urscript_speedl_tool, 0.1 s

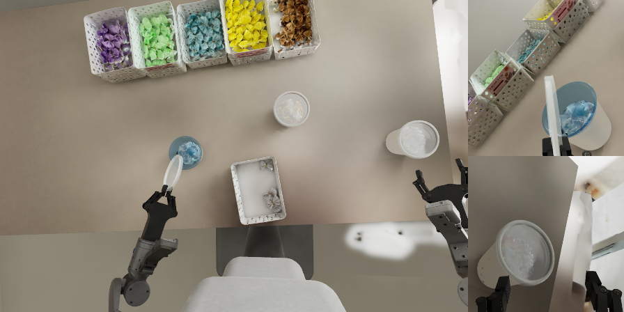R 393 671 -21, -1 47 89, 70 -62 34, 72. L -256 712 -75, 25 23 94, 76 56 -34, 7. Camera 860, -11 99 2, 99 11 0

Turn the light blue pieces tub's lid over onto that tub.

speedl(in_tool([0.000, 0.000, 0.000, 0.00, 0.00, 0.00]), a=5) # right
rq_move(0) # right
speedl(in_tool([-0.011, -0.011, 0.056, -0.06, 0.05, 0.69]), a=5) # left
rq_move(255) # left
